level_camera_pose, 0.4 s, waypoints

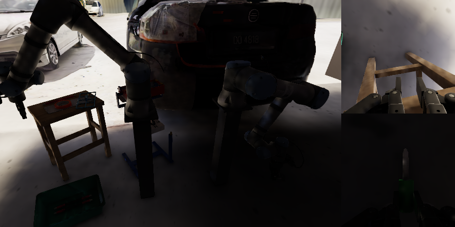R 704 1038 955, 9 100 0, 0 0 -100, 20. L -848 574 986, -16 98 14, -63 -21 75, 22. Camera 1096, 0 49 87, 100 0 0
R676759489509600500500500400020 L288643496484598514437479575022

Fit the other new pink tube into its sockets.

R676759489509600500500500400000 L287636503483598515436478574022
